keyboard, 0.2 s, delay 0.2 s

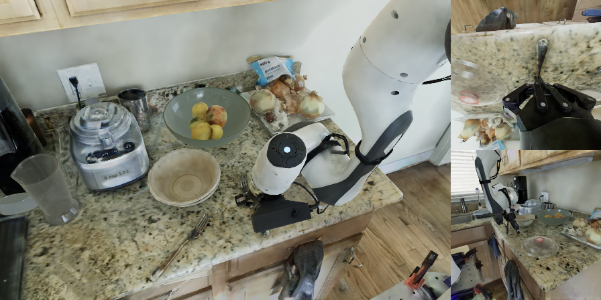R 82 717 523, -8 94 33, -96 1 -27, 7. Camera 741, 0 69 72, 100 0 0

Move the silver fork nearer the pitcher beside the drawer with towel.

> z15
